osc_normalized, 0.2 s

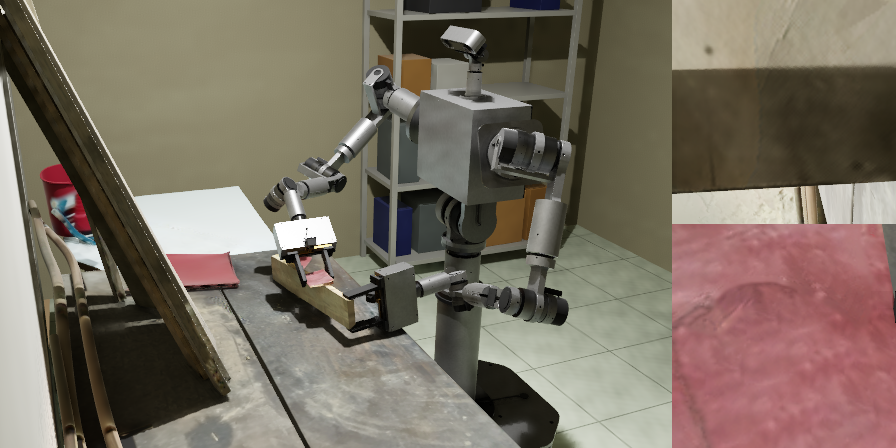R 426 145 107, 2 84 -54, 100 -4 -3, 58. L 389 287 76, 98 15 -8, -9 7 -99, 72. Camera 934 1677 834, -32 -88 -34, -94 34 0

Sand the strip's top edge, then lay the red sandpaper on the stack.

[0.010, -0.071, -0.006, 0.000, 0.000, 0.000, -0.52, 0.000, 0.000, 0.000, 0.000, 0.000, 0.000, 0.15]
